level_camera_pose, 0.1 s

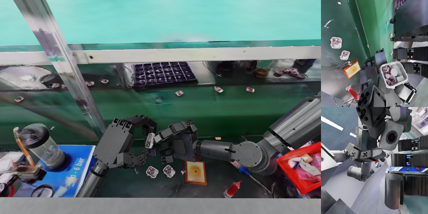R -28 472 252, -89 -37 -26, 40 -91 -6, 30, tips -58 -68 135, -70 -116 136, -35 -109 116, -6 -90 64. L -45 468 256, 69 72 10, 5 -19 98, 37, tips -56 86 125, -68 144 127, -34 142 123, -11 105 32. Base. Camera 755, 0 75 66, 100 0 0
R493618313411463474540409494030t500500500i500500500m500500500r500500500 L489617314569572510505481598037t500500500i500500500m500500500r500500500 B500500500

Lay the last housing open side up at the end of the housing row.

R493618313411463474540409494065t499511507i495491505m484464523 L489617314569572510505481598035
